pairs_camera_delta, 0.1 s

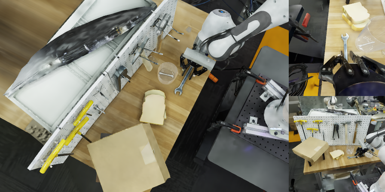R 201 -98 1427, -30 67 68, -88 -47 7, 33. Camera 1410, 0 -16 -99

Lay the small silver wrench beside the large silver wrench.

position x=+0 y=+2 z=-1 rotation rx=-0.1 ry=+0.0 rz=+0.0 grip=+1
